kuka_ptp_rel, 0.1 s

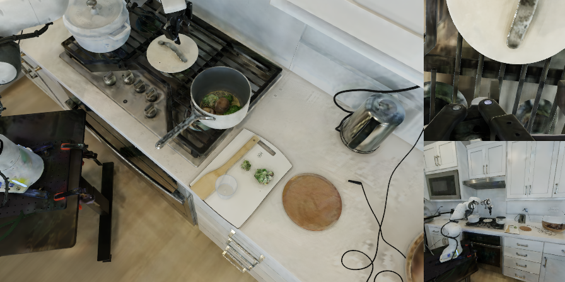R joints 22 29 2 -69 -5 102 63, 672 276 180, 9 0 -100, 63 77 6, 50. Camera 664 -519 955, 6 44 -90, 99 -13 0

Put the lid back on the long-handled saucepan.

PTP_REL {A1 1.16, A2 0.11, A3 0.08, A4 -0.30, A5 -0.43, A6 0.26, A7 2.54}
GRIP(49.8)
